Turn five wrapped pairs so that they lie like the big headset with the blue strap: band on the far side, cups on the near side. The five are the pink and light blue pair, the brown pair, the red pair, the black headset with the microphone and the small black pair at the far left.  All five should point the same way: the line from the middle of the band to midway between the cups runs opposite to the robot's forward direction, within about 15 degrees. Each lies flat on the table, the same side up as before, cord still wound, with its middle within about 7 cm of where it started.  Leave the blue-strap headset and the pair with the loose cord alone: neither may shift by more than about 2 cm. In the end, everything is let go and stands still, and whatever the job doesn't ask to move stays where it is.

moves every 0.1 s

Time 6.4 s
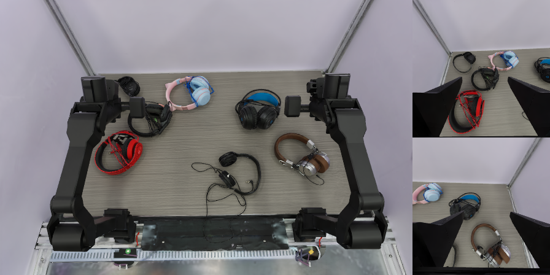C560 R577669380502566575600498499086 L426667382503562578600501496087

R501502501499499499500
R503509504494497496500
R505516508489495492500
R508526511484491488500
R511533512480488486500
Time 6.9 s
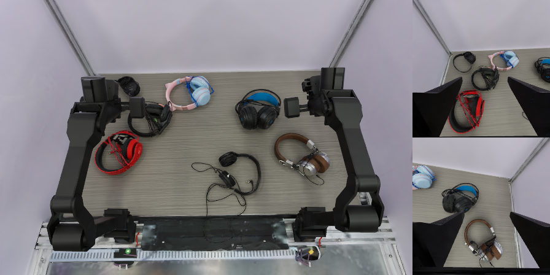C560 R580677384505578563599486509086 L426667382502562578600501496087

R513539512476485486500
R514544510473483486500
R516546508472480487500
R516547505472479490500
R515545502473478493500
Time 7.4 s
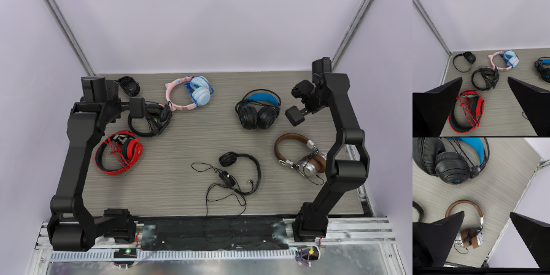C560 R587699388509597523585481549086 L426667382502562578600501496087

R513542498474479496500
R512537496477481498500
R510531496480484500500
R508523496485488500500
R505512497492493500500
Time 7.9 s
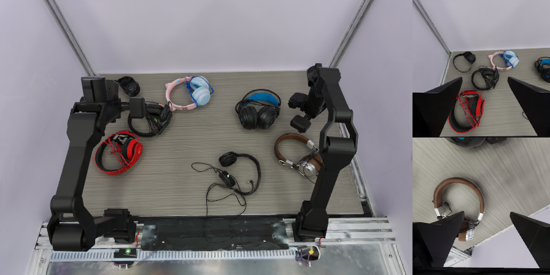C560 R592715387508599492567500574086 L426667382502562578600501496087

R501505498497497501500
hold
hold
hold
hold
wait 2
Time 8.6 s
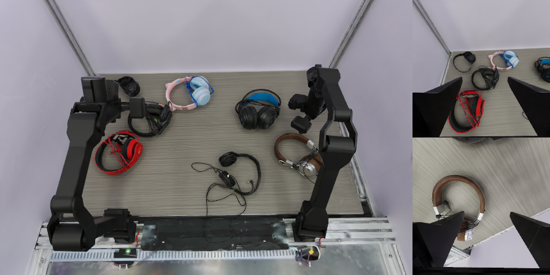C560 R593716386508599491566502575086 L426667382502562578600501496087

R499504499500499500460
R499511498500499500460
R499514497500498500474
R499513497
R499513497500499499511
